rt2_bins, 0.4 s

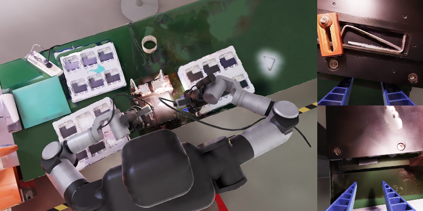R 248 -230 75, 3 48 -88, 100 -7 -1, 45. L 261 -3 55, 7 -37 -93, -99 -16 0, 48. Camera 132 -55 1176, 14 -5 -99, -34 -94 0

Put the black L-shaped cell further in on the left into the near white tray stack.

0 128 128 128 128 128 128 144 128 131 129 128 128 119 191
